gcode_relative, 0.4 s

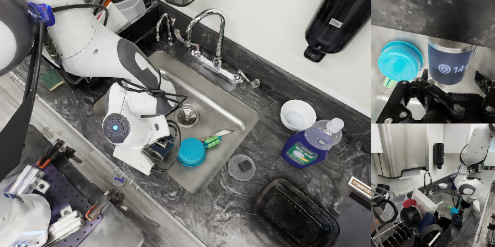R 448 -84 -52, 36 7 -93, -17 98 0, 87. Camera 247 -390 773, 34 29 -89, 64 -77 -1

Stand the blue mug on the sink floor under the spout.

G91 G1 X1.1 Y0.3 Z-14.7 A0.0 B0.0 C0.0 S87.9
